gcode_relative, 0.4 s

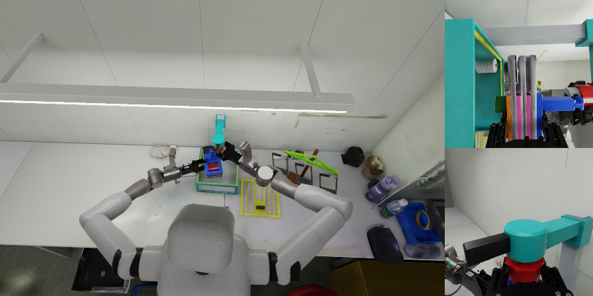R 533 -20 293, 58 82 1, 82 -58 0, 46. L 513 44 164, 39 -92 -1, 0 -1 100, 50. Camera -126 -46 1235, 57 1 -82, 3 -100 1

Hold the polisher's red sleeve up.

T1 G91 G1 X0.0 Y0.0 Z0.0 A0.0 B0.0 C0.0 S0.0
T2 G91 G1 X0.7 Y-5.1 Z2.4 A0.0 B0.0 C0.0 S7.7
